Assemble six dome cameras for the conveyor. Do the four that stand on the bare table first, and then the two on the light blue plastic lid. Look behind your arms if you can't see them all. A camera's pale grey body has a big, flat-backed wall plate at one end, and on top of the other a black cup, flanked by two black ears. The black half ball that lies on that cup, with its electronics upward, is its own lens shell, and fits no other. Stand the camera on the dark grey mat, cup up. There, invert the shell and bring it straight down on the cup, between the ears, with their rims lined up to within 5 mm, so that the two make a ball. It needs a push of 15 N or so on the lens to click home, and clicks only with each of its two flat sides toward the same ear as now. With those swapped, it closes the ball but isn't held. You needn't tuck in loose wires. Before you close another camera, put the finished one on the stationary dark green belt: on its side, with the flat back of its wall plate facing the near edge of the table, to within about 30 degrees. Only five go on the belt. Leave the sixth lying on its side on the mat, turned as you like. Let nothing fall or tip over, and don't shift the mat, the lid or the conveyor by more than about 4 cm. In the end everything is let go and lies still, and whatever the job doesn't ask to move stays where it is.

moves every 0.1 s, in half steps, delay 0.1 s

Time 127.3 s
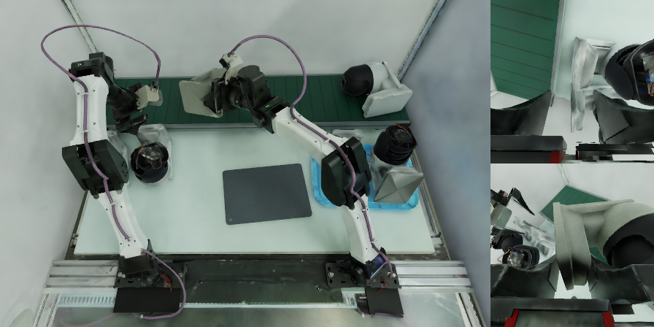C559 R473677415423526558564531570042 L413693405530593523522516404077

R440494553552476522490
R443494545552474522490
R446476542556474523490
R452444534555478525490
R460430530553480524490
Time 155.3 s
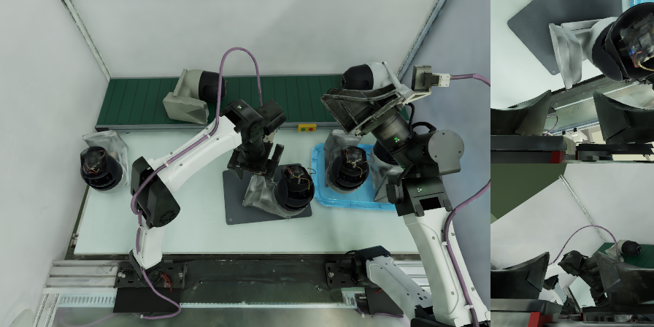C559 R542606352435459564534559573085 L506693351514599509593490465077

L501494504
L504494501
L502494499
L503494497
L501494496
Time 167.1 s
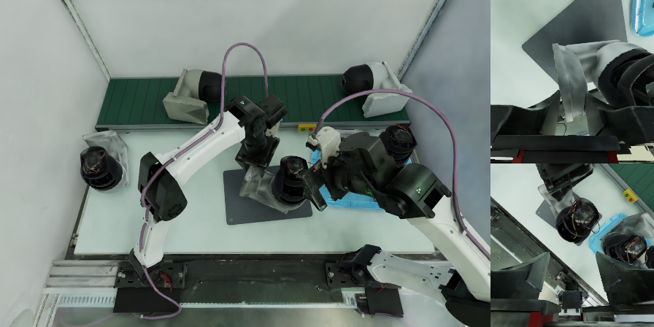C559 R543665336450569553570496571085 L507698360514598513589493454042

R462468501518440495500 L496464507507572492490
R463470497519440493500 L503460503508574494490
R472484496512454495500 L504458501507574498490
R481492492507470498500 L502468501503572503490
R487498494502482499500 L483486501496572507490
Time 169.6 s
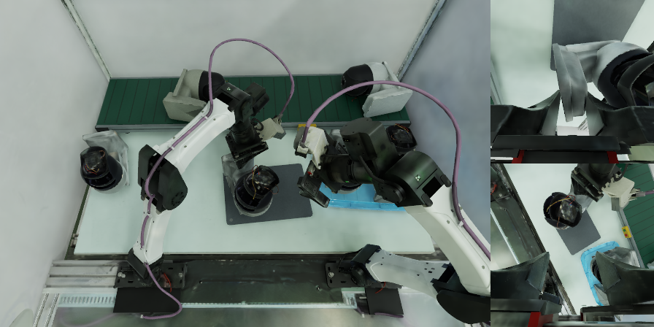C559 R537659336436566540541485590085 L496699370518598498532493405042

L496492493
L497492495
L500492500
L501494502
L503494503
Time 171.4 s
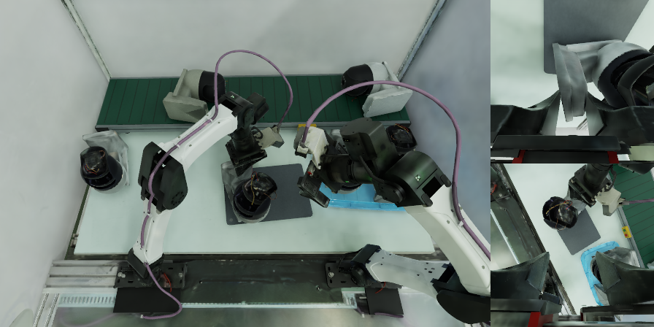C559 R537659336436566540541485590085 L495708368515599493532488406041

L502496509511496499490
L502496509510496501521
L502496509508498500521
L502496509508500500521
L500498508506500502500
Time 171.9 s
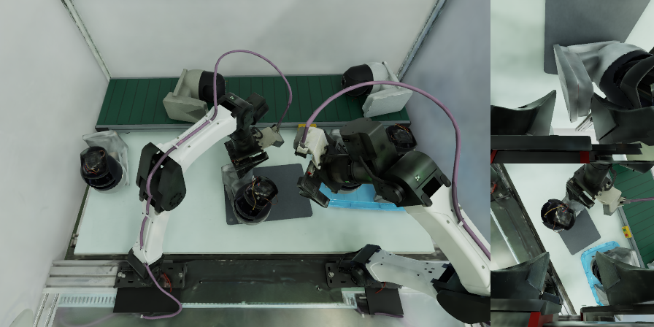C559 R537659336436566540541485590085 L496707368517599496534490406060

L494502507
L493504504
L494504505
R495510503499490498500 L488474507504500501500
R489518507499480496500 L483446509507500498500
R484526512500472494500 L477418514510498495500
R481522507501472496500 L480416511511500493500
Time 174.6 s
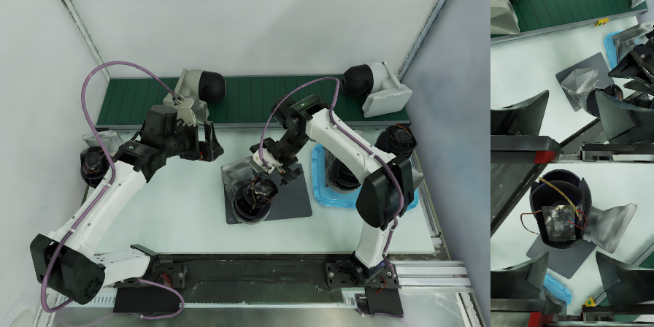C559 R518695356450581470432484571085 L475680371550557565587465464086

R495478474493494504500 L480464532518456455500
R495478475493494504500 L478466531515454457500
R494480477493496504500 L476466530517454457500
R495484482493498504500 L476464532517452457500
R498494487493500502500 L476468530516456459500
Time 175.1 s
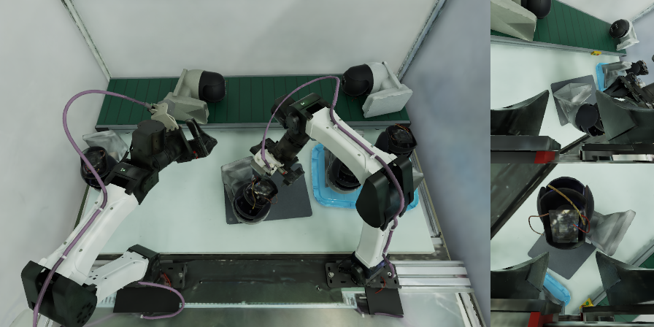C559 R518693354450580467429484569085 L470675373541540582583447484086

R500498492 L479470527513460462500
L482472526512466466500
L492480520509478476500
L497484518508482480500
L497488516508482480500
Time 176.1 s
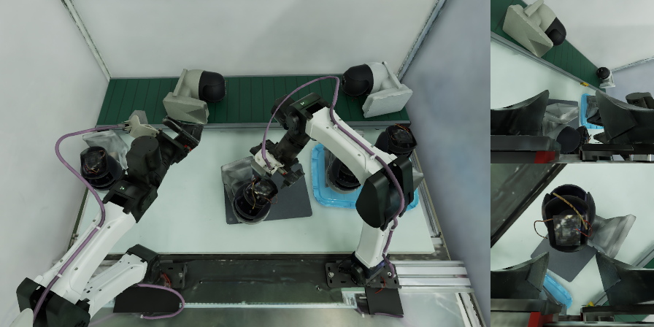C559 R517692352449578464429486569085 L463668376519521596567426503086

L507502511
L510504509
L512504510
L512506510
L508506507
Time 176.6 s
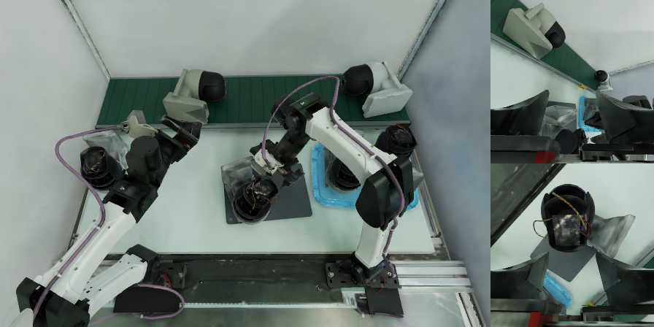C559 R517692352449578465429485569085 L463667377518520596565424503086

L505504504
L502506501
L502506501
hold
hold
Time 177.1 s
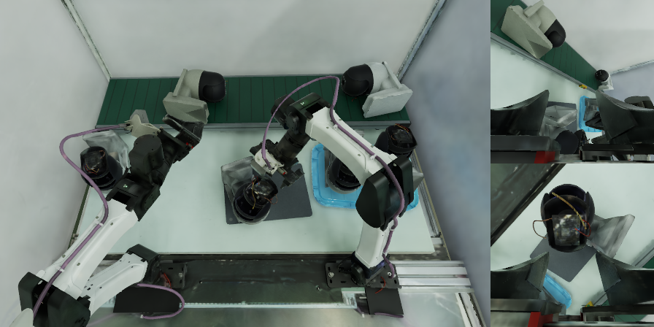C559 R517692352449579465429485569085 L463668378518521596566425504086

hold
R498504493502500501500
R495508488504502501500
R493510481
R489506480505504504500
R486504483507506504500
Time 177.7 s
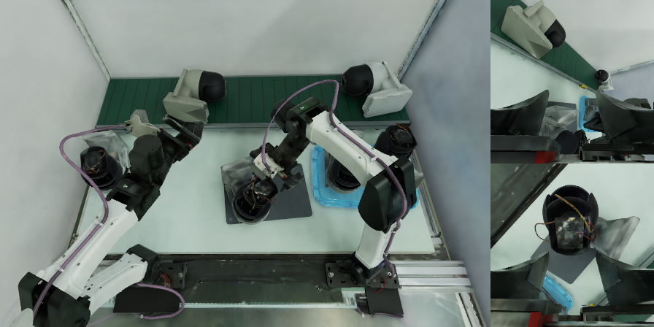C559 R517694350449579465429485569085 L463668378518521596566425504086

R486508485507506504500
R488504492505506504500
R492502500503504503500
R494500505
R497500503
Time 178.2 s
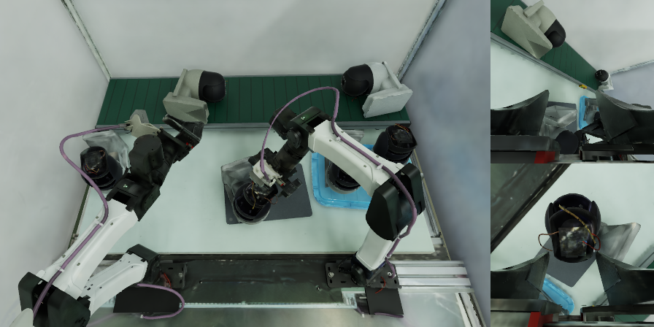C559 R515695347447578468431482570085 L463668378518521596566425504086

R496506499499500498500
R493510496
R492516493497498497500
R488520492495496494500
R490524493493496494500
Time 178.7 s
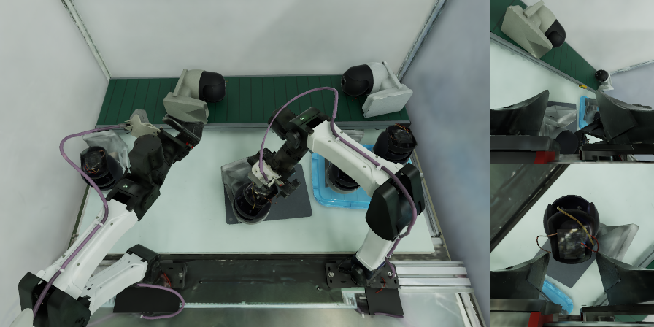C559 R515695347447578468431481569085 L463668378518521596566425504086

R489524495493498494500
R492524498493498494500
R496522501493500494500
R496518501495500494500
R498518501495500494500
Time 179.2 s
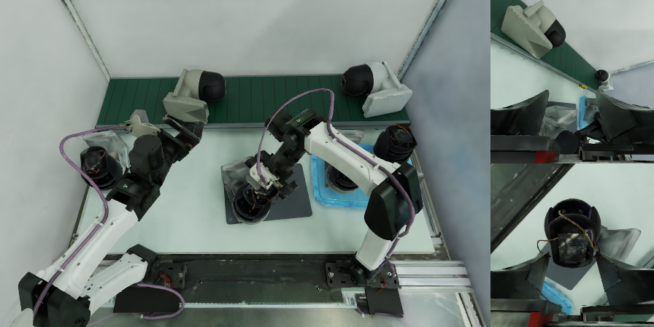C559 R513696346448578466429483569085 L463668378518521596566425504086

R498518501495500494500
R498516501
R499508502
hold
R499496502
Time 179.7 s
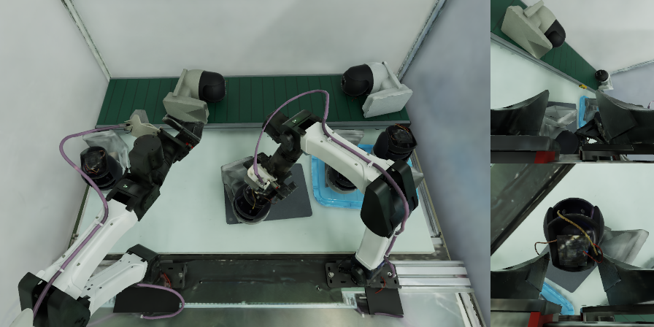C559 R513698346450578464429486569085 L463668378518520596566425504086

R499496502
R499496502
R499496502
R501496502
R499496502
R499496502
R499496502
R499496502
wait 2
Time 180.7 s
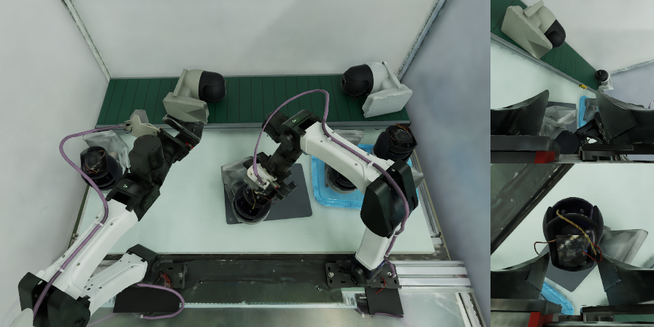C559 R513698346450579465429486569085 L463668378518520596566425504086

hold
hold
R500500500499500502460
R500500500499500502460
R500500500499500502460
R500500500500500500460
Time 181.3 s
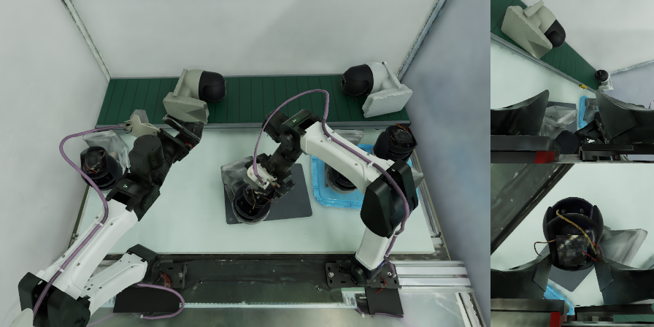C559 R513698346450579465429486569073 L463668378518520596566425504086

R500500500500500500460
R500500500500500500460
R504472501
R508444502
R509418505
R512408502
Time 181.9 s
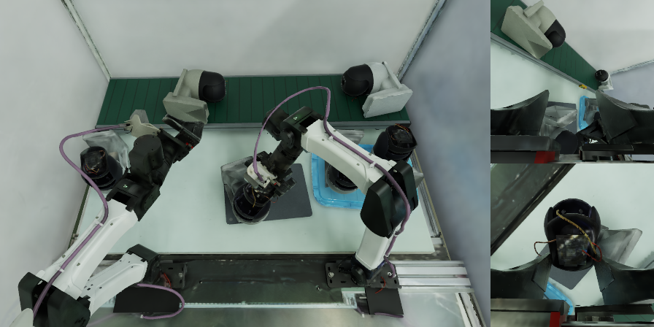C559 R513694346450579465429485569073 L463668378518520596566425504086

R507420496493510504490
R507434485482520505490
R500456473470532508490
R489456467467540513490
R481450465467546519490
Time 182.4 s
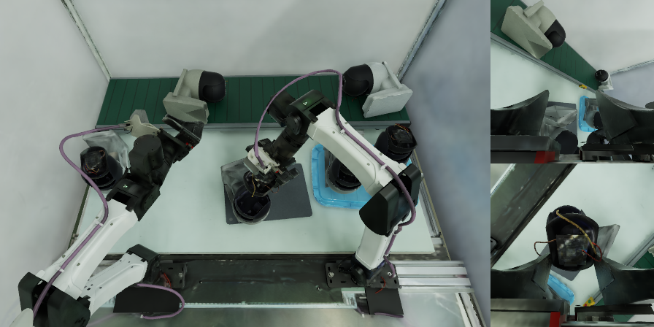C559 R513681347446577467435486575073 L463668378518520596566425504086

R477444466468550524490
R472444467467550526490
R469444472467550528490
R467444478465548527490
R466442480463546526490
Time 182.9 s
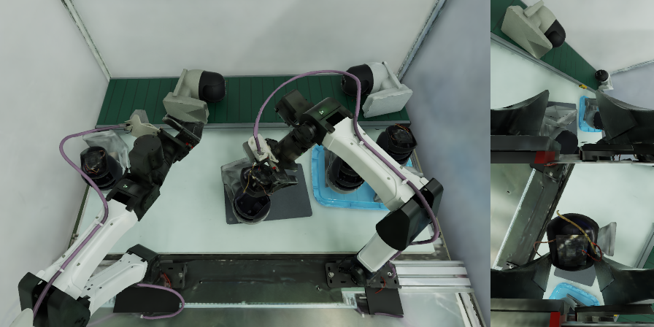C559 R512674342431568475461495592073 L463668378518521596566425504086

R465434483460542528490
R468432482458540527490
R472428483457536527490
R475426484455534526490
R479422487454532528490 L513480483507510490500
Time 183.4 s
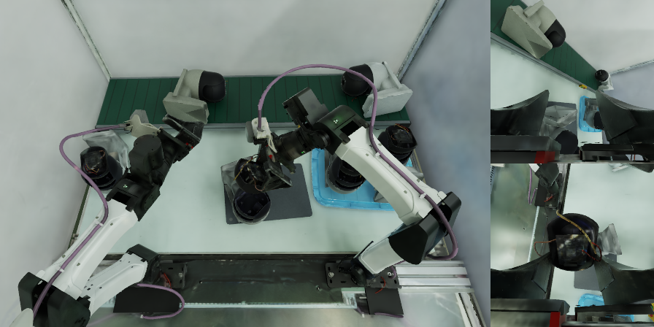C559 R508665339419556482487513598073 L463668378518521596566425504086

R482420490454532528490 L529462465513520479500
R485422493454530528490 L542446450518530468500
R485422495454530528490 L553444443520534462500
R482426497456530529490 L558454444518538461500
R481430501456530529490 L562460448518540461500
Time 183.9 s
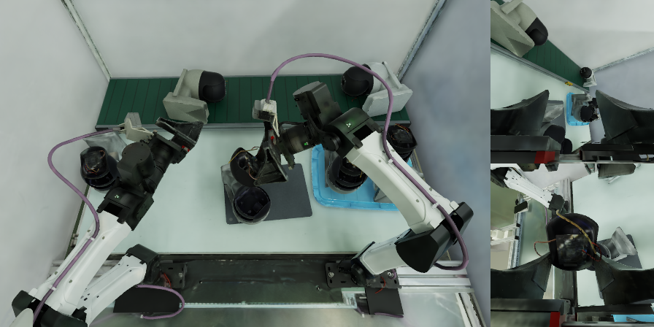C559 R506655338410542487505539592073 L467659371530508595554417490086

R479434506458530529490 L555462450518540460500
R478436512459532532490 L551460448520540460500
R476442516461532532490 L549460448523542459500
R475446520464534531490 L547456447525542459500
R473446527467536532490 L545458440525542457500
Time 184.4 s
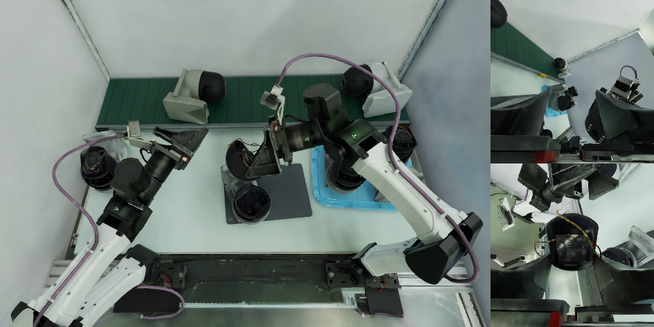C559 R503649338405529494515565574073 L475651362548488587530409471086

R472446531470540531490 L543460434525542457500
R472450531474538530490 L542468423525540459500
R474450525479534527490 L537472419524534463500
R479452523486528527490 L531478426520528468500
R484456518491524522490 L520482441516520474500
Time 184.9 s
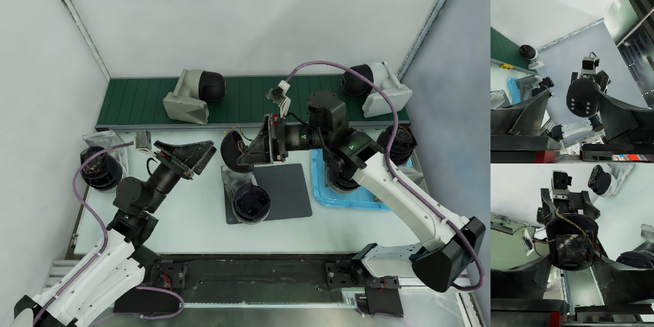C559 R499645341402520508521582554073 L482647351561467572502410457086

R489462516499518518490 L513484464513512479500
R493464510506512516490 L513488479510506482500
R496468507509508513490 L515490486507504485500
R498472506511506512490 L517500491503504489500
R499474504511506512490 L516506496500502492500
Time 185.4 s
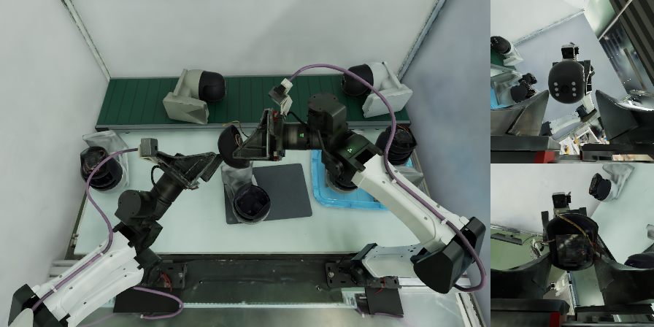C559 R498644343402517514521586546073 L486643343564455562488414450086

R499474504513504512490 L515508498500502492500
R498474501512504510490 L516508496500502492500
R498476501510502507490 L513510498500502494500
R497484503508502507490 L508514500
R499490504 L503514503
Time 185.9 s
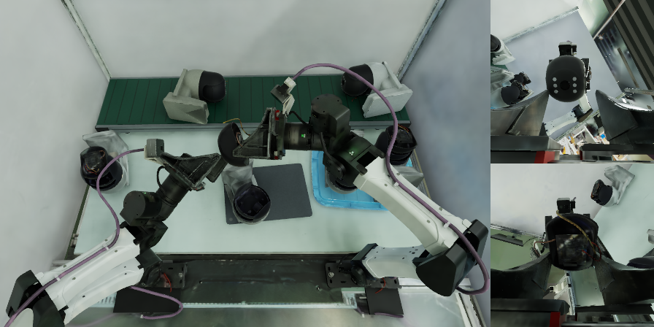C559 R498641343402513516519585549073 L489641341563451560482416449086

R499496504 L501516502
L503520503
R500504500 L505522504
R500506500 L505520504
R500506500 L503512503
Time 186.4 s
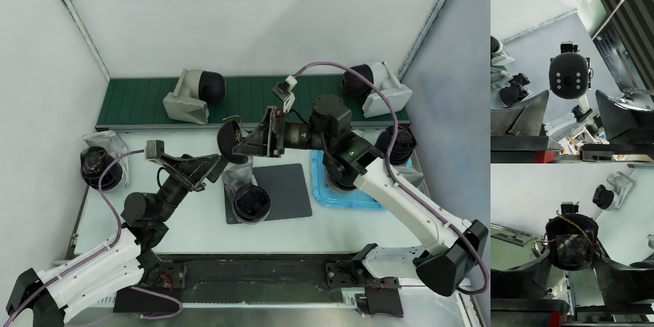C559 R498640343402510517518584551073 L489642341563450560482416449086

R501506498
R501504498
hold
hold
hold
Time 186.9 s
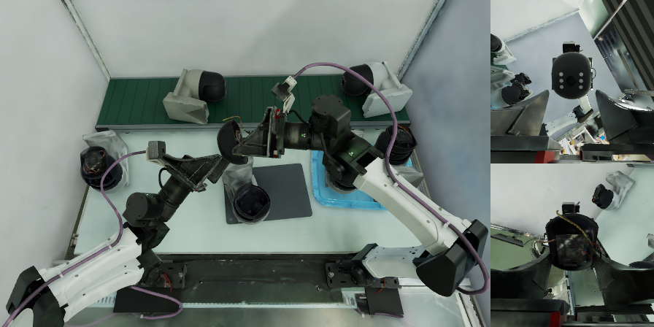C559 R498640343402511517518584551073 L489643342562451561482415450086

hold
L500500500
L501500502501500496500
L501500504
L502500507502498494500
L502498509
L500496508502498492500
L498494506502498494500
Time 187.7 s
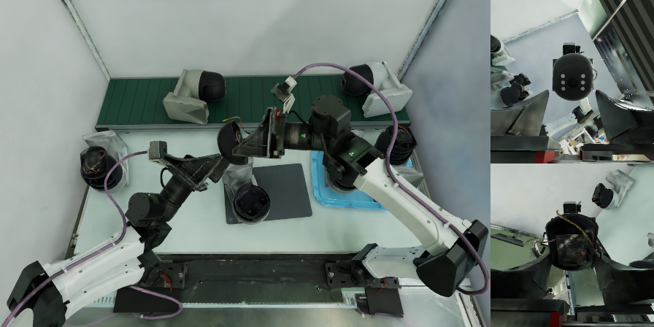C559 R498640343402511517518585550073 L490643342561450561481416449086

L497496503
L498496501
L496494499
L504490507
L511486512
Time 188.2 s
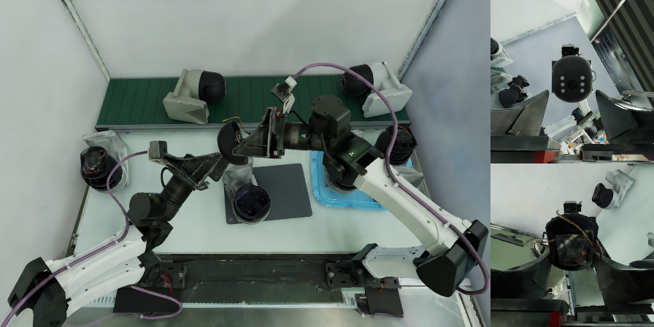C559 R498640343402511517518585550073 L490643343560448561479417449086

L518482518
L521472521
L514466515
L510474509
L503480503
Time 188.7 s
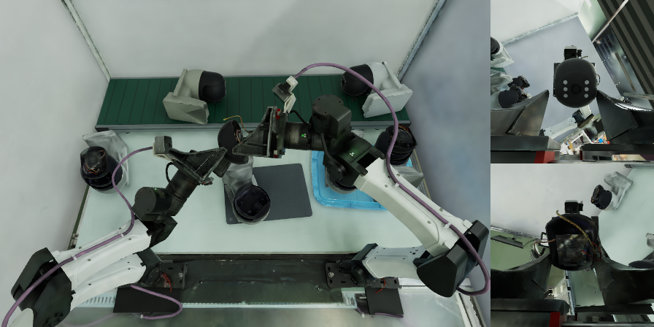C559 R498640344402511519519585550073 L493642346560449562480416450086

L503486503
L503486503
L501484502
L502484501
L501492502
L503502503
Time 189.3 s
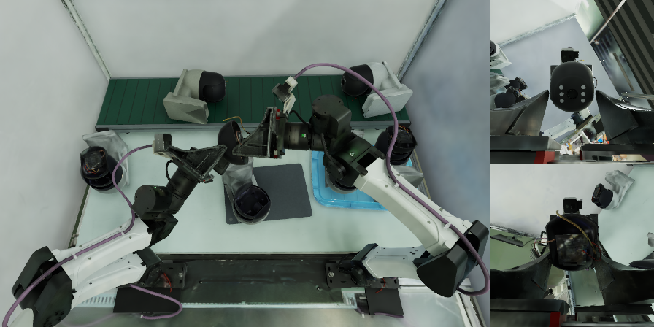C559 R498640343402511518519585550073 L493640346560447561478417449086

L503506503
L501506502
L500502500
hold
hold
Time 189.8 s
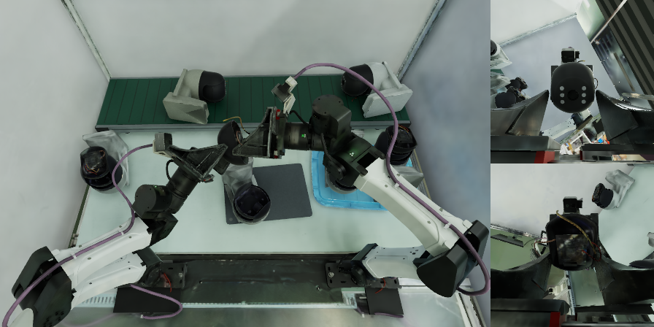C559 R498640343402511517518585550073 L493640346560448561479416450086

hold
hold
hold
L500500500499500502460
L500500500499500502460
L502500501499500502460
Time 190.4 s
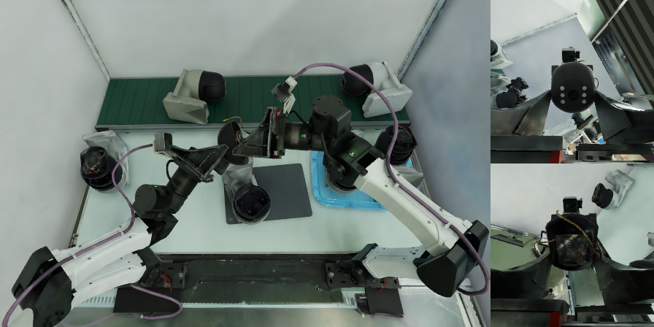C559 R498640343402511518519585550073 L493640346560448561479416449075

L503504503499500502460
L501504502499500502460
L502504501499500502460
R499498502500498500514
R499498502500498500514 L502504501
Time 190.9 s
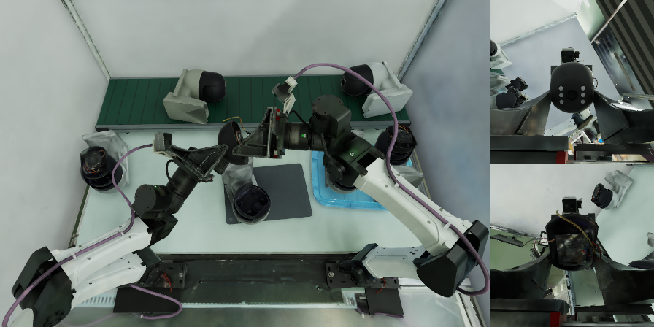C559 R498640343402511518519585550073 L493640346560448561479416449073

R499498502500498500513 L501504502
hold
L499494498
L499492496
L499494496
R532498499496502499500 L499494496
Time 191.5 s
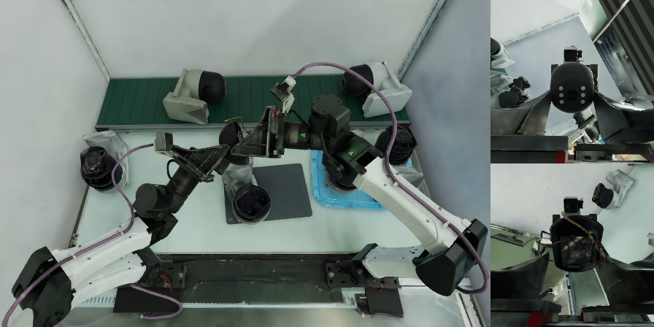C559 R497640343402511517518585550086 L493641347561450562481415450073

R561496498494504498500 L497494497
R579496494492506498500 L497496497
R570502502478512496500 L497496497
R550514509466516494500 L497494497
R529534528450520491500 L495510490501504511490
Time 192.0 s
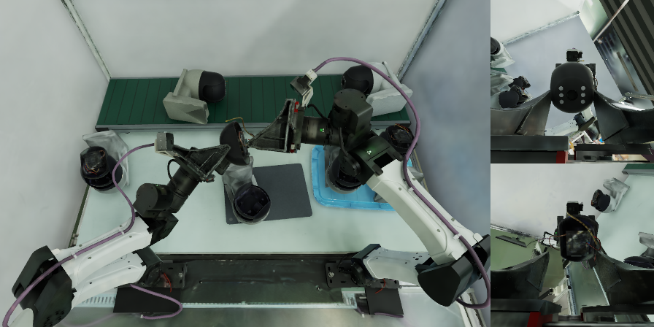C559 R507636345403509521518585549086 L494641347561450561481415450073

R520542546442526491500 L493526483499506525490
R521544561440528490500 L499536481497510539490
R522550571438532492500 L510546488496512549490
R532556581440532490500 L523552499492512554490
R539562585444530492500 L529554502492514554490
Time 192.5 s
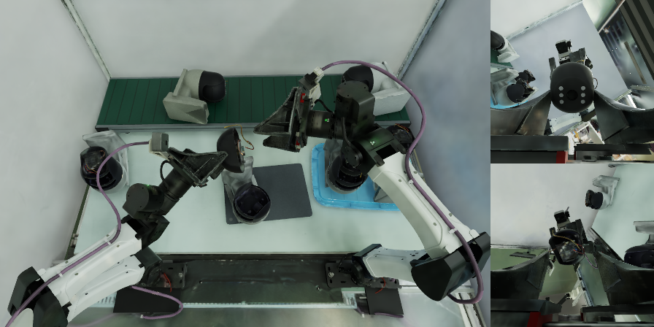C559 R511639353406517528524594524086 L492642343569457558490415449073

R541560579452526492500 L526556504489512549490
R540560575454524493500 L521554500492510548490
R540560568454522494500 L517548499493510546490
R537554559457518496500 L515542500494508542490
R537560559456520495500 L514542502495508544490
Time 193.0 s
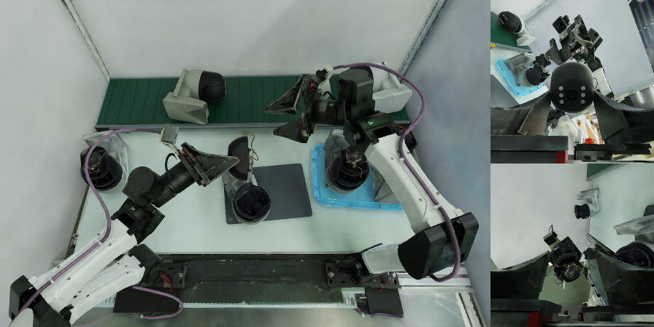C559 R518647370412527538529596498086 L496648343582479553509413451073

R537566557454520494500 L514548502494508546490
R532560547456518495500 L512544502494508542490
R533568550454518494500 L510544501495508544490
R535572550451520496500 L511546499495510544490
R529566542457518496500 L509538498496508541490
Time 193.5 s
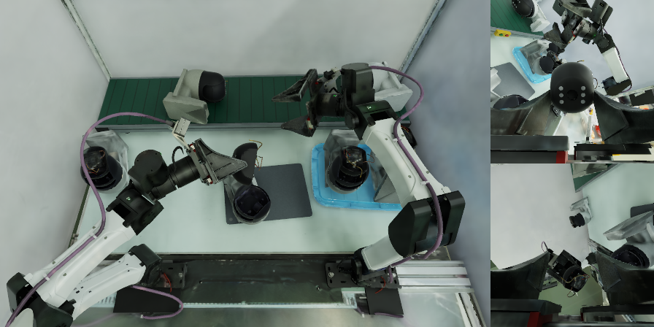C559 R524655382416536541529593477086 L499654343587500549527417452073

R532572545454520494500 L507540496496510541490
R534574546454522494500 L509544492495510544490
R532564541458522494500 L507536490497510539490
R526554525466518494500 L510536486498512543490
R517540505475512494500 L507542490498510548490
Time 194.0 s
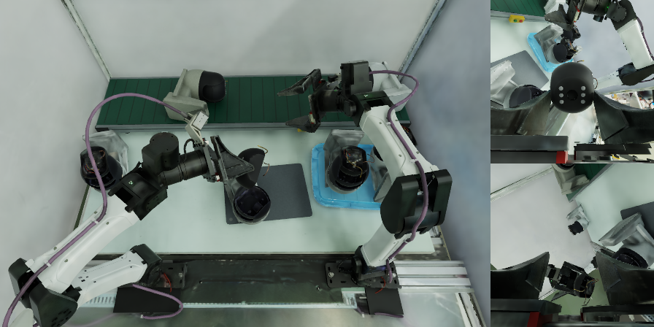C559 R529664392420545541527586457086 L502660344587523544544424452073

R510526495482508497500 L511548493498510556490
R508522494485508495500 L508552494497510560490
R508522494485508495500 L504556495496510561490
R508522494487506496500 L499558496496510561490
R508520494487506496500 L495558494498510564490
